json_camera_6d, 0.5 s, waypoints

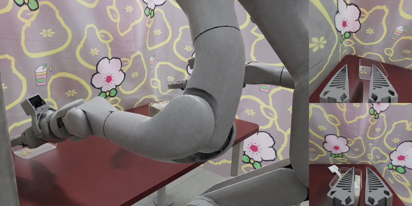R 87 -78 1254, -51 3 86, 82 -28 50, 41. L -413 104 909, -70 20 69, 58 -41 71, 89. Camera 438, 0 -96 -27
{"right": {"position": [0.087, -0.078, 1.254], "rotation": [-0.259, -0.958, -0.120, 0.817, -0.284, 0.502], "gripper": 0.041}, "left": {"position": [-0.413, 0.104, 0.909], "rotation": [-0.421, -0.891, -0.169, 0.578, -0.407, 0.707], "gripper": 0.089}}

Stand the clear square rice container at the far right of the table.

{"right": {"position": [0.109, -0.059, 1.246], "rotation": [-0.260, -0.956, 0.135, 0.837, -0.153, 0.526], "gripper": 0.040}, "left": {"position": [-0.413, 0.105, 0.908], "rotation": [-0.422, -0.891, -0.168, 0.577, -0.407, 0.708], "gripper": 0.090}}
